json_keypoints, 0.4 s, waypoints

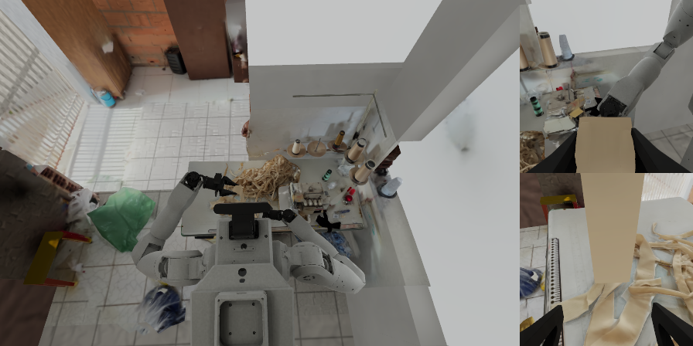R 342 -41 135, 25 91 -35, 96 -26 0, 70. L 366 52 451, -24 -96 -14, -97 24 -3, 41. Camera -99 -43 1526, 45 -2 -89, -5 -100 0
{"right": {"points": [312.0, -149.4, 176.8, 298.0, -28.8, 135.4, 385.1, -52.6, 135.2]}, "left": {"points": [394.4, 167.5, 468.2, 336.6, 59.4, 450.5, 395.5, 44.7, 452.5]}}

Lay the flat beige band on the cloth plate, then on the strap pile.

{"right": {"points": [328.9, -98.5, 168.6, 317.0, 21.8, 128.6, 399.5, -0.7, 127.8]}, "left": {"points": [394.3, 167.4, 468.0, 356.3, 54.5, 450.9, 375.7, 49.6, 451.6]}}
